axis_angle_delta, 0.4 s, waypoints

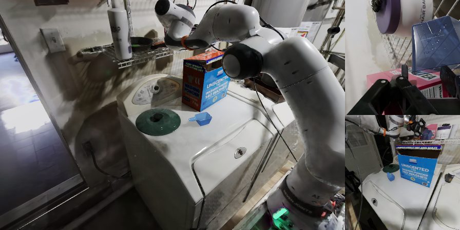R 901 -171 377, 58 -69 -44, -32 30 -90, 51. Camera 13 518 566, 65 -48 -58, -59 -81 1

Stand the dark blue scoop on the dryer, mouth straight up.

position: 0.5 -0.3 1.4; rotation: -0.60 0.70 0.39 5.6; gripper: 2.2
